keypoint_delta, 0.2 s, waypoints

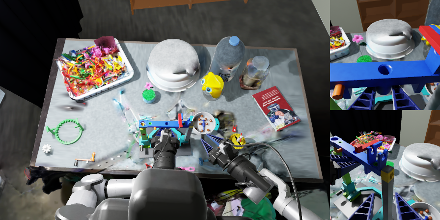R 189 1037 332, -65 22 73, 75 -1 66, 31. L 26 1076 392, 4 28 96, 100 5 -6, 24. Camera 1326, 2 91 40, 100 -2 0

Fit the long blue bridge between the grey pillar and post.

R500500500503500503497500497 L499509499490502499518505498
